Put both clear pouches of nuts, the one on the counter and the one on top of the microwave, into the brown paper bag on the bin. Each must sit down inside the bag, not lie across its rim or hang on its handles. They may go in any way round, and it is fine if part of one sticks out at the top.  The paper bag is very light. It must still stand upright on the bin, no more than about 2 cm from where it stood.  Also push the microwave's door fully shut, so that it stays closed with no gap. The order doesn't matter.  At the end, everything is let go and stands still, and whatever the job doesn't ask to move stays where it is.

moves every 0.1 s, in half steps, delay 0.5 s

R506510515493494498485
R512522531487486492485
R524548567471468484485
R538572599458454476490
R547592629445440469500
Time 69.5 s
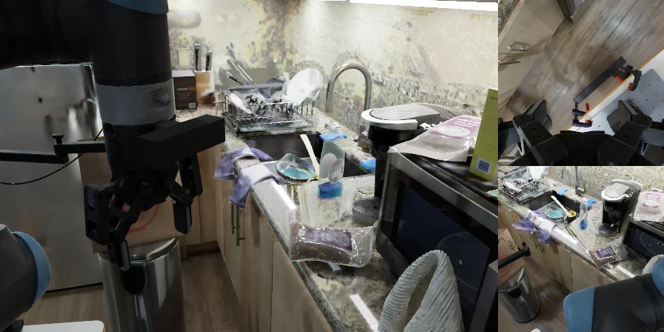C523 R471568353501600499439500421085

R554606649436430463500
R558614661432426458500
R559618668428422456500
R557618669430422455500
R554616669431422456500
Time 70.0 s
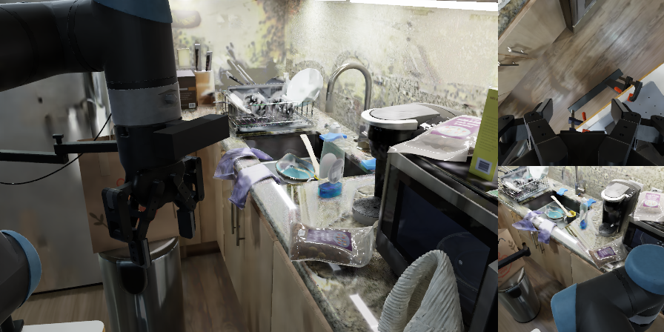C523 R475574362509599487451493413070

R549610662433426460500
R546606657434428461500
R544600651437434464500
R542598648438436466500
R541594644439440468500
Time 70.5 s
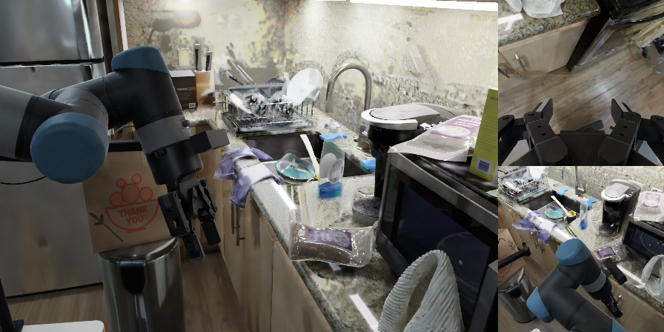C523 R484589383537586464480470407070

R541592644440442469500
R542588645440444469500
R543588647440446472500
R543584647441448474500
R543584647441450474500
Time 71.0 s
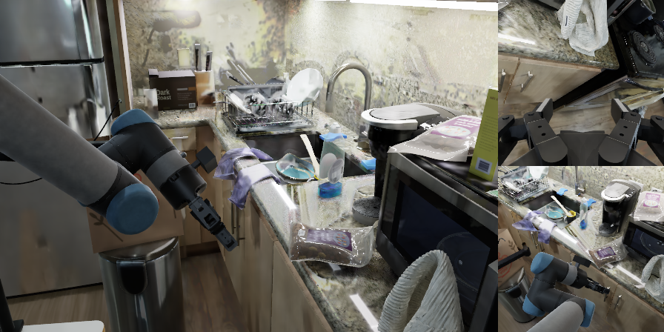C523 R494605410570559459506439421070

R543580650442454475500
R544580651442454475500
R542574648445460479500
R540568642447462482500
R533558620457470485500
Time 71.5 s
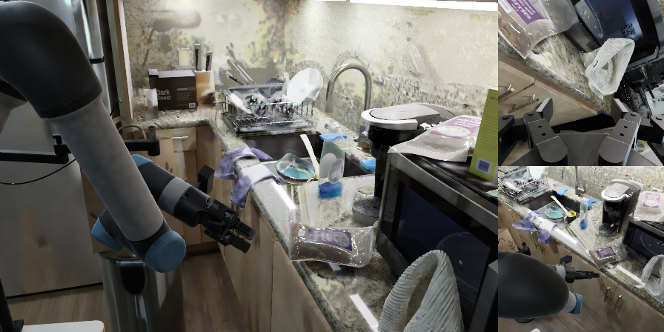C523 R501616430587538467514419444070

R526546600463476487500
R518534569474484492500
R509522543484490495500
R505514524490494497500
R501510512
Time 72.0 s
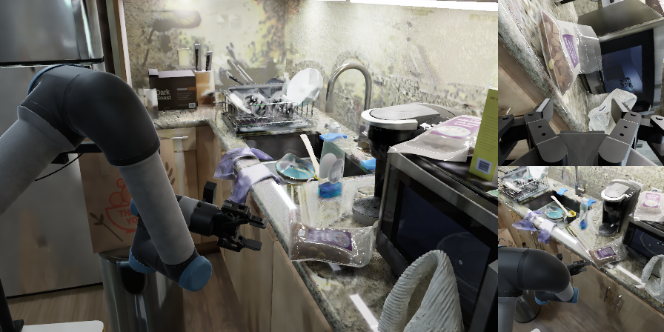C523 R508627453596519481513405473070

R499508506
R498508504
R498506501
R498504501
hold
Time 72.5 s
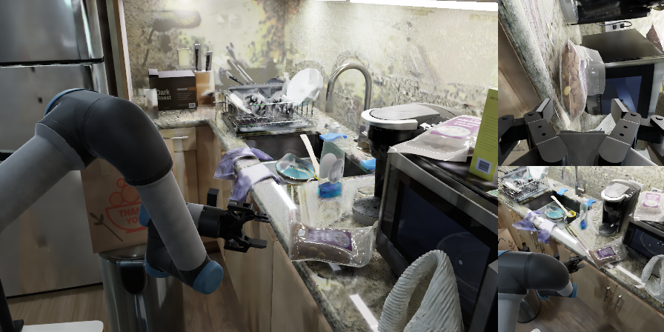C523 R511631463598512487510401486070

hold
hold
hold
R514502499503500500500
R530506498506500501500
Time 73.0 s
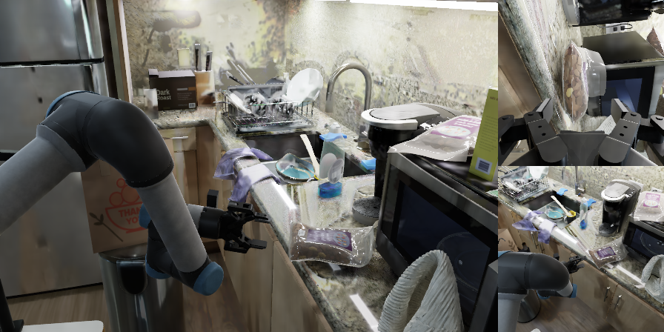C523 R511632464598512487510401487070

R551508495507500502500
R567510493510500503500
R576512492508500501500
R580512491508500501500
R575510490
R570510491
R563508491
R556506491
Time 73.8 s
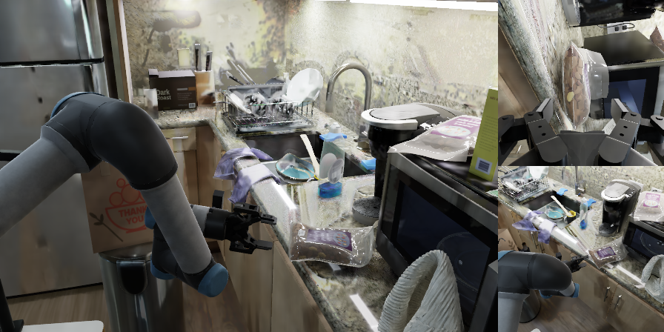C523 R517633464598513488511402484070

R548506492
R546504491
R534504492
R524502495
R515502497
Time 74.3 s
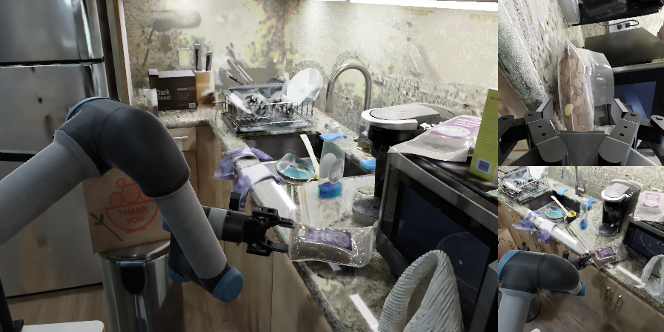C523 R526634463598514489512402482070

R509500496
R508500497
R505500496
R505500496
hold
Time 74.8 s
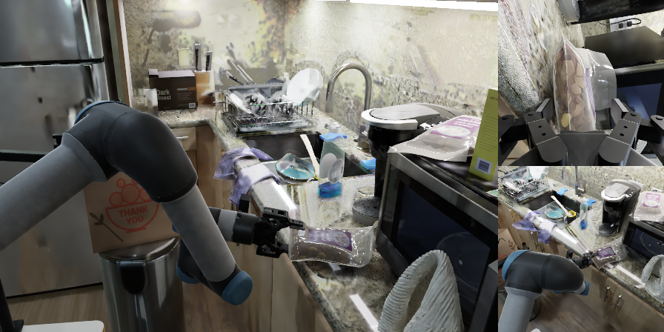C523 R531635462598514489512402482070

hold
hold
hold
hold
R498500501500500500460
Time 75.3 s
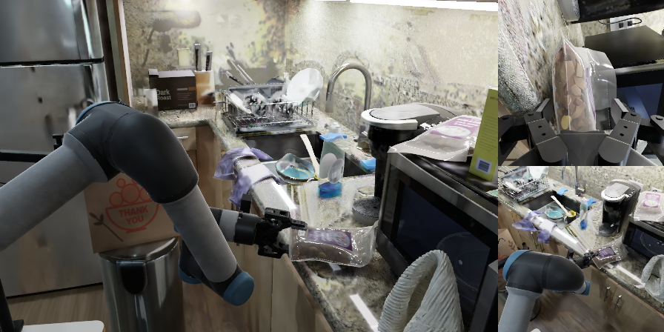C523 R532635462598514489512402482070

R498500501500500500460
R498500501500500500460
hold
R492484496500498500460
R485468493498496501460
R474446485498490504460
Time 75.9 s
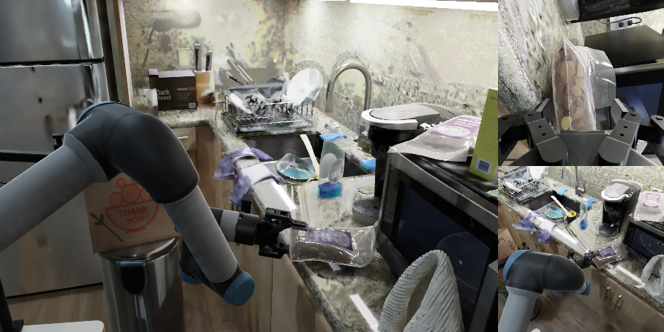C523 R533635461598514488512402482070

R463424477496484505460
R449398468494476509460
R436378460491468512460
R420348455486456515460
R406324450483444520490
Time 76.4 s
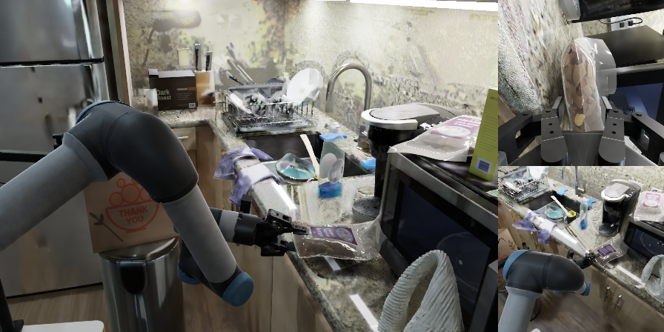C523 R532635461598515489513402482042

R402302460478434524490
R397290471475426526490
R407296491472426526490
R416306507472428526490
R425314530471430524490
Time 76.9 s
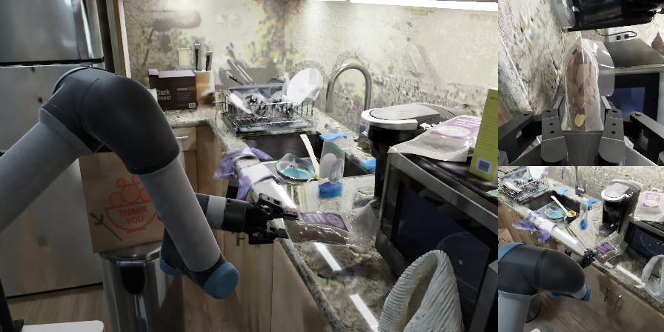C523 R523618456598521504522403491041

R430318546471430524490
R431322565468430524490
R430324581467430522490
R419326596464432522490
R410328608464432522490
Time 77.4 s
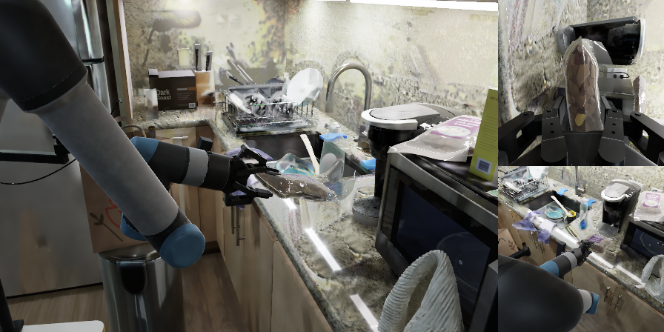C523 R511591454587536532534407513041

R388336622460434520490
R371342632459436518490
R348358638457438516490
R332370643459440515490
R316388642459444512490
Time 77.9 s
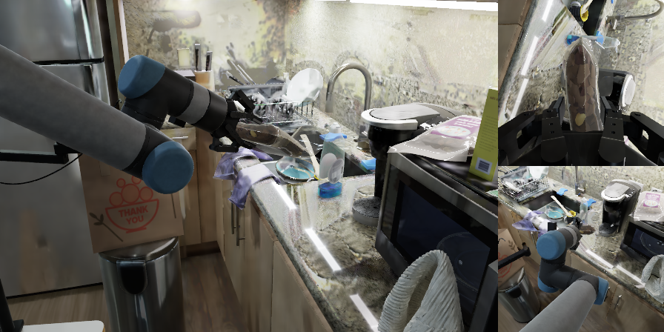C523 R501567465566554552536417542041

R308406641461448511490
R300426639463450510490
R294444636464454509490
R289460632466456508490
R285472630466456508490
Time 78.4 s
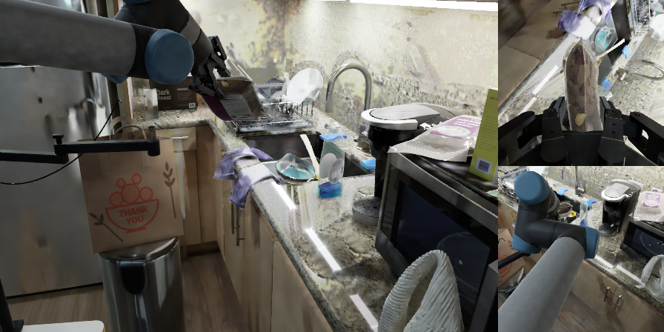C523 R482546485541572556525432569040

R283484627468458506490
R282492625470458507490
R279500622470460507490
R279506622472460506490
R291508614472462506490
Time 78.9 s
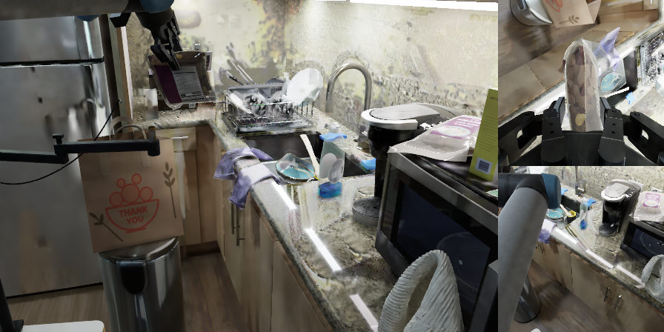C523 R453536507522585548509449585040

R302508605475466506490
R339506585478472504490
R371504567482478503490
R415502543488486501490
R447500526494490502490
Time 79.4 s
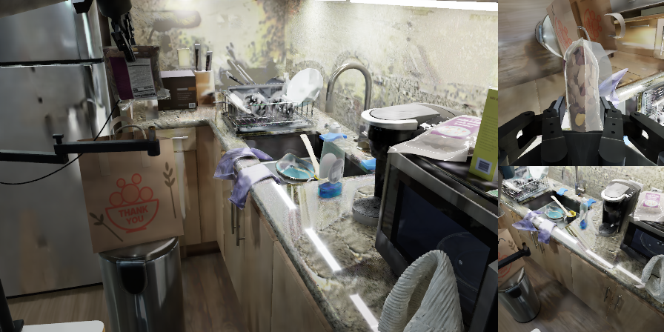C523 R420535526509592537491464593040

R472498513
R486496505
R492496503
R496496501
R496496501
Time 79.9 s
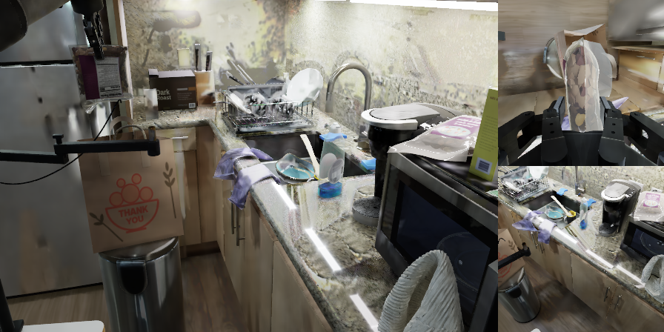C523 R397536538502596528479474594040

hold
hold
hold
hold
hold
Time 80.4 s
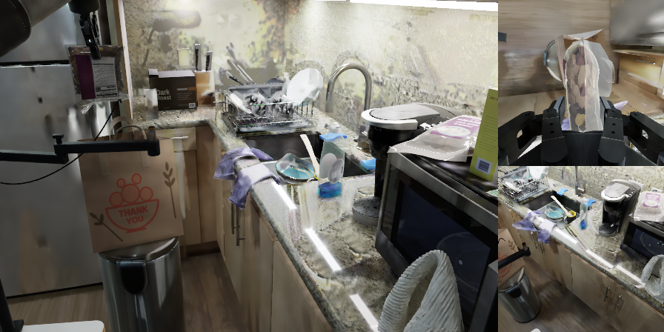C523 R395536540501596527477474594040

R497520510496500495490
R491540519493500490490
R484584539487500482490
R478622558481500474490
R476652569479504471490
R474672576478508469490
R475684578480514473490
R478692575482520476490
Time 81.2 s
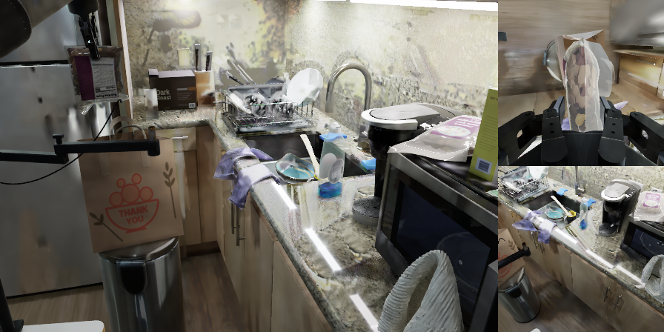C523 R394538541502597526476475594040

R484696569487530485490
R489700563490540490490
R496704552493552500490
R502708540495564506490
R506710528497570512490
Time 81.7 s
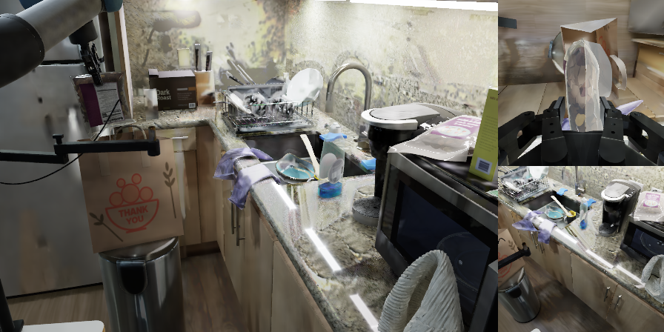C523 R390560551516598515477489597040

R506712518497572517490
R502704509497566517490
R500698503499560516490
R496678501499548513490
R494660499501538512490
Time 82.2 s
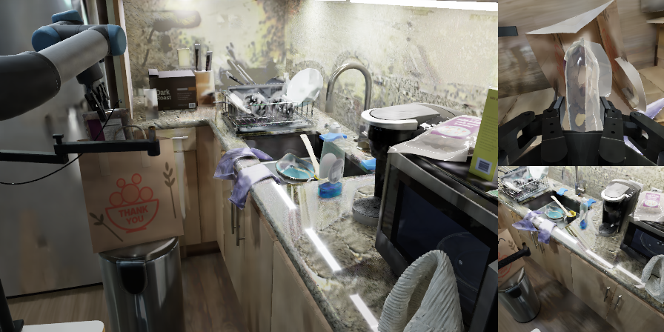C523 R388593560521598505502495600040

R493634498502528509490
R493614498500522507490
R496594498501516504490
R496580498501512504490
R499556498500508503490
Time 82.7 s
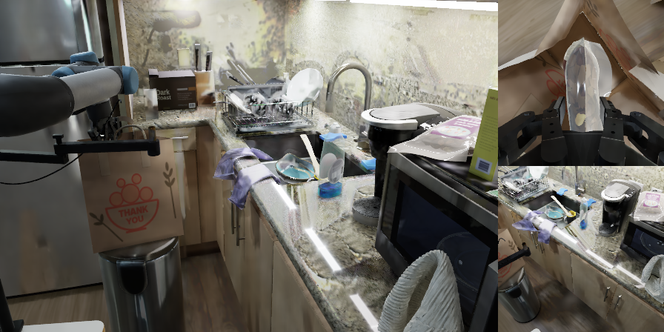C523 R388622562513599499533497595040

R500538497500506503490
R503524498
R503516498
R506510498
R506508498
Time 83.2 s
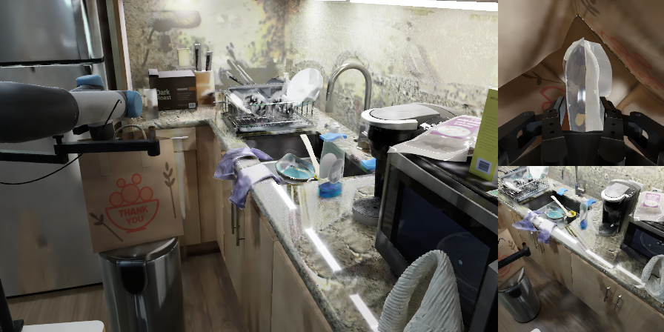C523 R386635562510599499541497591040

R506506498
R503504498
R503502498
hold
hold
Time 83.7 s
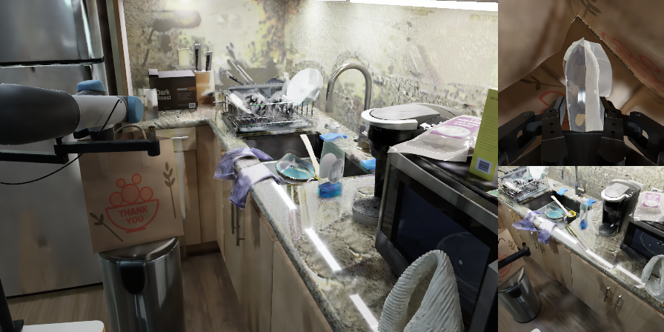C523 R386638562509600499542497591040

hold
hold
R498496501
R498496501
R498496501
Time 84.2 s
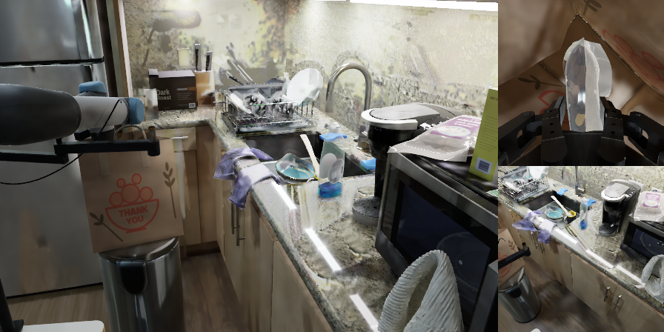C523 R386639561509600498543498590040

R498496501
R498496501
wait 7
R500498500500500500518
R499500498500500500518
R499502498500500500518
R499502498500500500518
R499502498500500500516
R499504498
R500494497499498498500
R503482498499496498500
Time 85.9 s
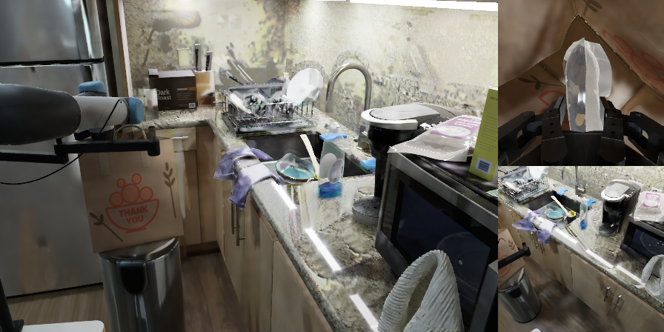C523 R386639561509600498543498590041

R506464498498492497500
R506450498498490497500
R509432498498486494500
R509420498498482494500
R510400497498476491500
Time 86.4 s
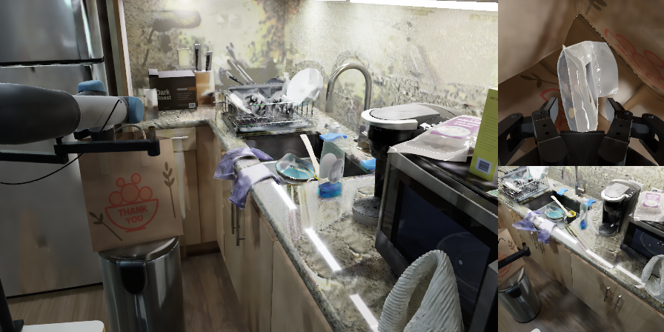C523 R386638561509600499543497590058

R510382497498472491500
R510358497499464488500
R509340496501458487500
R508326491499450486500
R507316490501446484500
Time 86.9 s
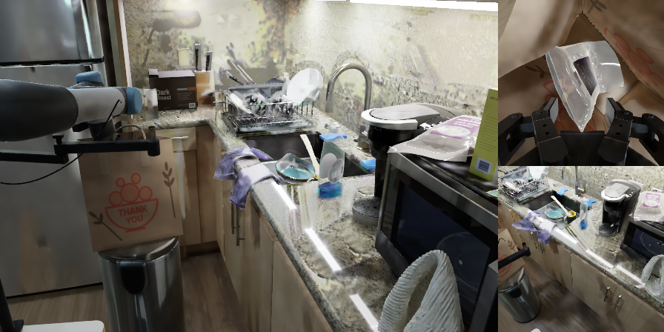C523 R387629561512599499536497593058

R505320486499444486500
R503324483499444486500
R501354484501452487500
R499382486500462490500
R499422488501474494500
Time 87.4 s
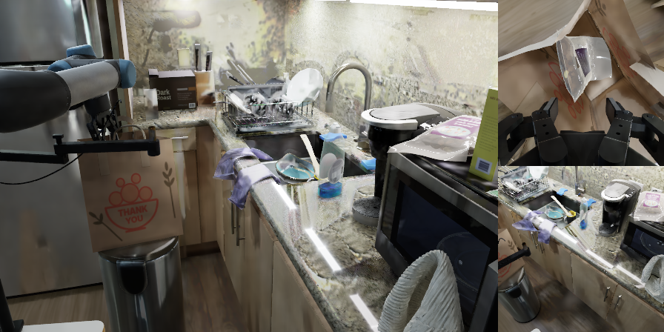C523 R388609561517598501518496598058

R500454493500484497500
R501476494499492498500
R500488497
R502496499
hold
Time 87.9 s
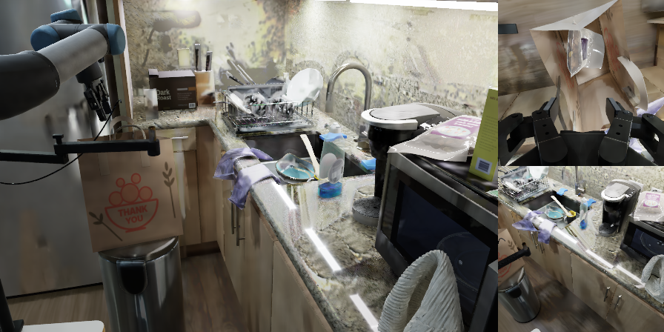C523 R388584559523597507490495599058

hold
R500504500
R500506500
R500508500
R501508502
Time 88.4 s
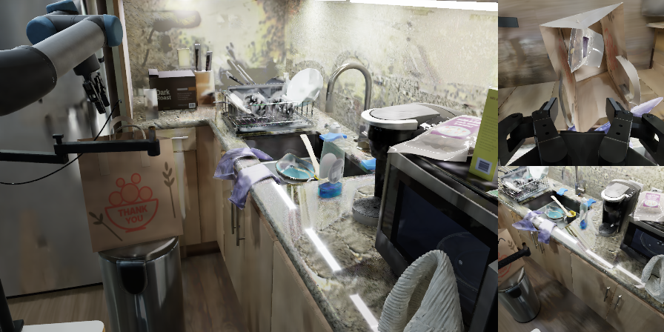C523 R388580558523597508486495599058

R501508502
R500506500
hold
hold
hold
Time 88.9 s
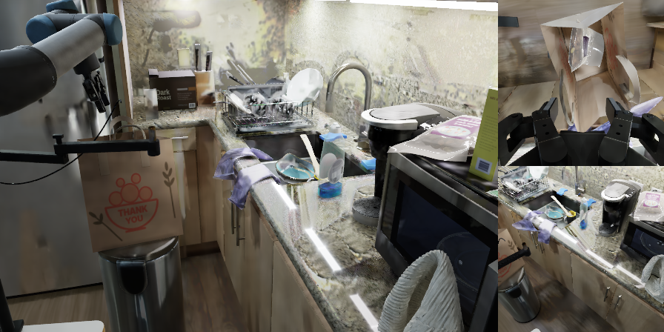C523 R389580558524597508486495599058

hold
hold
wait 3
R500496500
R518492491503502500460
R537488483504506499460
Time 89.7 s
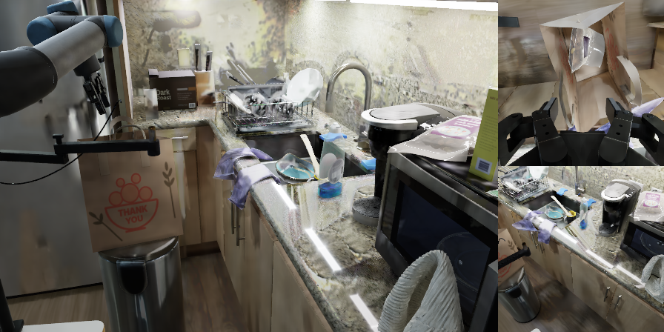C523 R389581558524597508486496599058

R582476460507512500460
R623466442510518497490
R662458423513522498460
R689452409515526497469
R704450400516528495482
R711448395518528494482
R714450390519530496491
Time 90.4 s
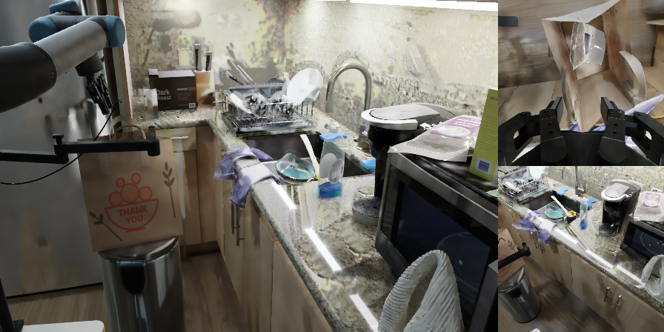C523 R393580556524597508488494599038

R715450387519530496500
R713452384521530495500
R711454382521530495500
R711456378522530493499
R708458375522530493499
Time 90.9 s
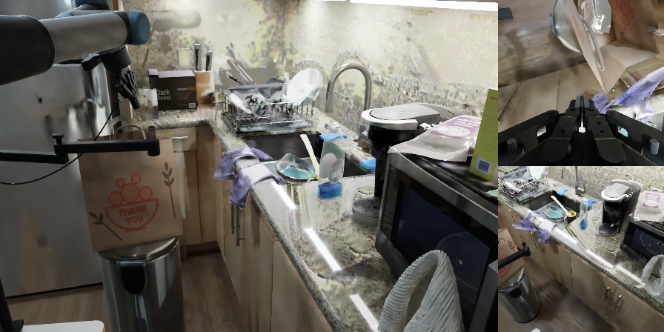C523 R423573542527595513503486599001

R706462369522530493499
R704466365524528492499
R700470361526528491499
R697474356527528490499
R692480349528530487499
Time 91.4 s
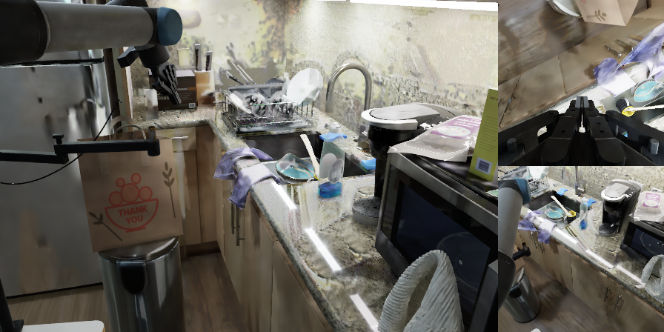C523 R452567526532593518516476596001

R689484345528530487499
R683490336529530486499
R679496332531528485499
R673502326533528484499
R669506321533528481499
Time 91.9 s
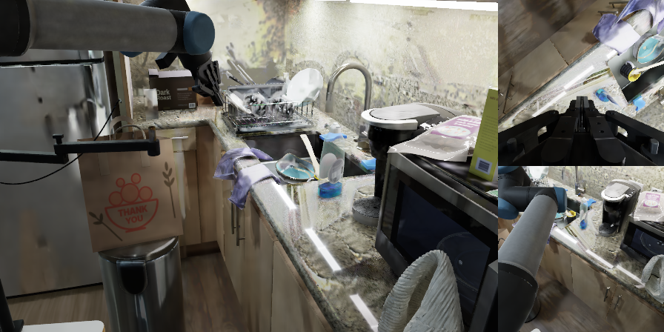C523 R483562506539589524529463588001

R664510318535528480499
R659514314533528478499
R654520311535528477499
R651522307535528477499
R649526307535528477499
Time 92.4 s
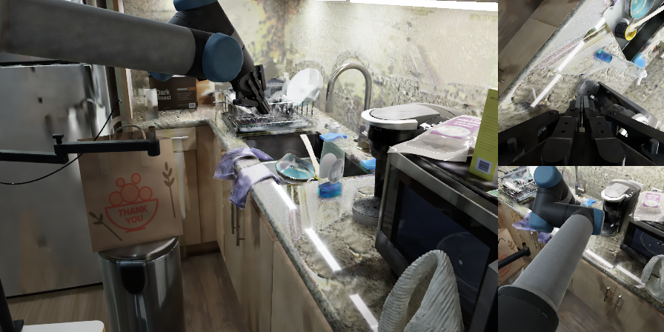C523 R511561482549581531539448576001

R646530306537526476499
R645536305535526477499
R643540303537526476499
R642544304535526477499
R642548304535528477499
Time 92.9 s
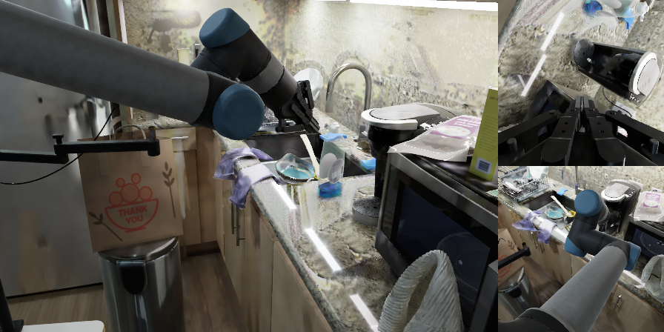C523 R535564454563569536542431559001

R634548315533526478499
R627546325532524479499
R611542347527520483499
R600538365523518483499
R584532389519516486499
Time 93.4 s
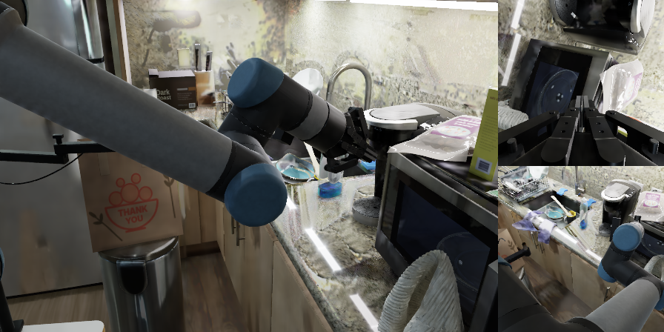C523 R557568426576553538539416538001

R573528407516514488499
R559524425514510492499
R551520438512508493499
R535514457509506496499
R524510472505504496499
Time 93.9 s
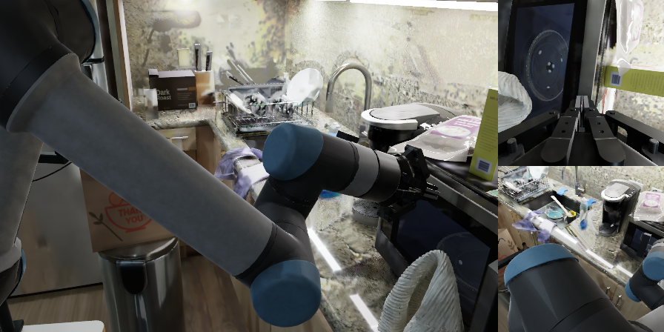C523 R577575399586538535533407519001

R515508484
R508506491
R505504494
R504504495
R505504496
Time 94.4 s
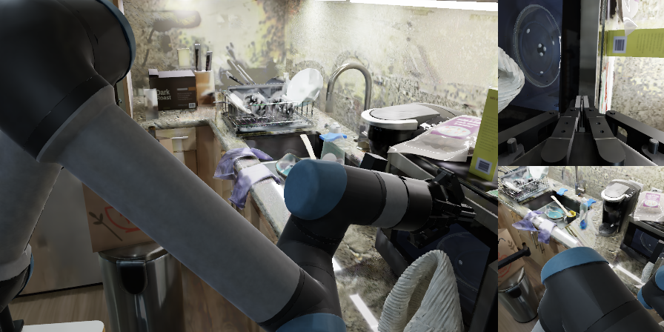C523 R584577390589532533530405512001

R503502498
hold
hold
hold
hold
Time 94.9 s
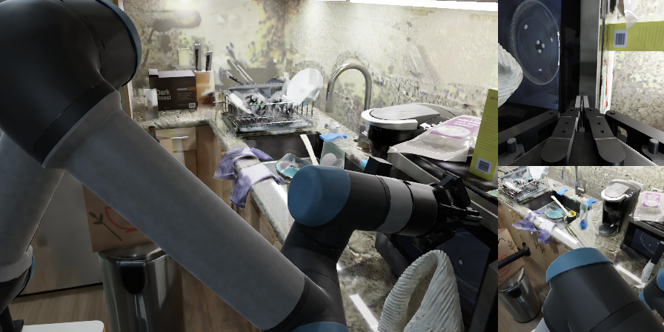C523 R585578389589531532529405511001

R501500502
R502500503
R504500502
R507500502
R507500502
R508502504
R508502504
R506502505
R506502505
R506500505
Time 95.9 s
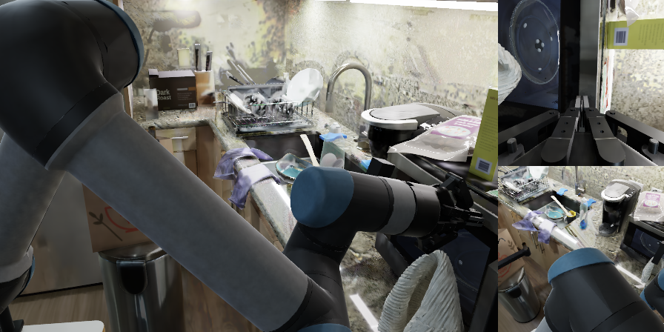C523 R586578388589531532529405511001

R506500505
R506500505
R506500505
R500500500
R500500500
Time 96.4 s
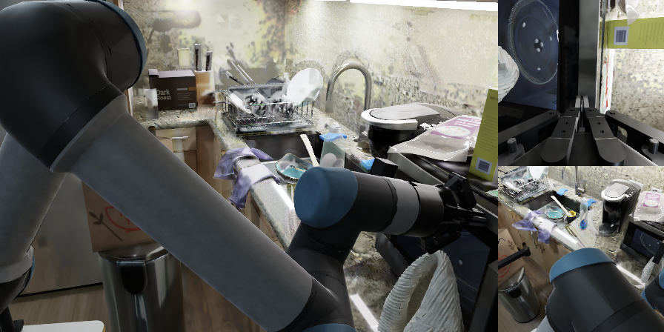C523 R587578389589531532529405511001

hold
R497500500
R494500499
R493498498
R492498499
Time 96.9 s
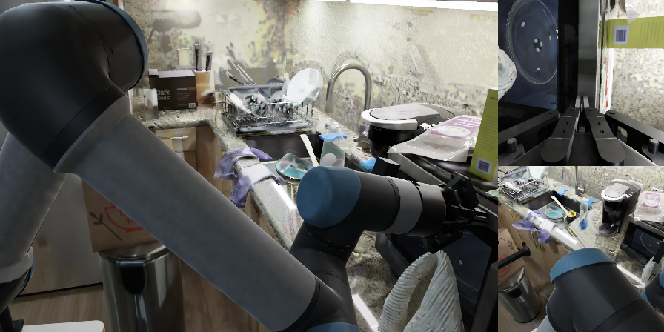C523 R588578389589531532529405511001

R493496498
R510496503
R525496507
R525494507
R522496506
R514496505
R507496502
R502496503
hold
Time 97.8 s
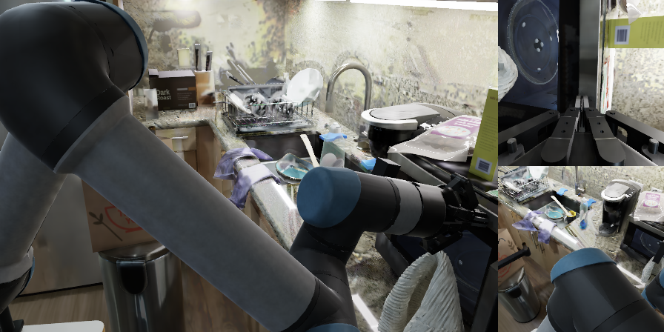C523 R588578389589532532530405511001

hold
hold
hold
hold
hold
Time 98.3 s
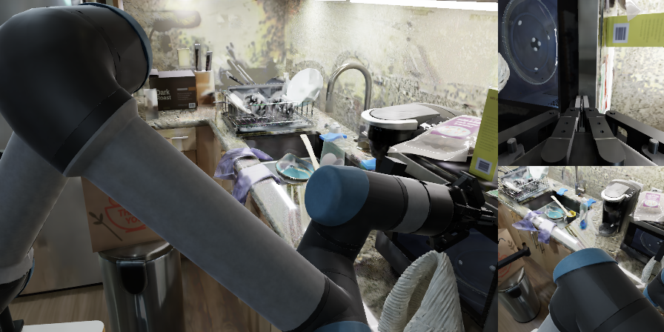C523 R590578389589531532529405511001

hold
R488490511499494498540
R479478523497486500540
R461458548493474498540
R446440569490462497540
R445428590488452497538
R444422606485444496523
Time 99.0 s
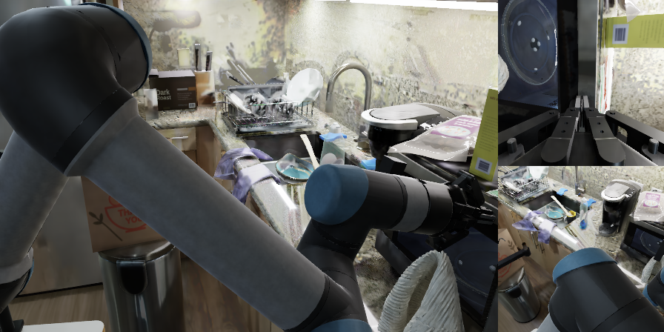C523 R590578390589531532529405511001

R460426618484440495509
R473430626485438493509
R490442611487446492500
R501454596490454493500
R504468566494470495500
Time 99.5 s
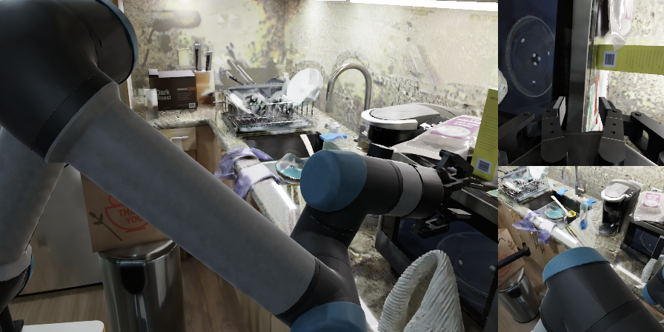C523 R584571399583532545526406520041

R504480542496480498500
R502490523499490498500
R501494512
R499498506
hold
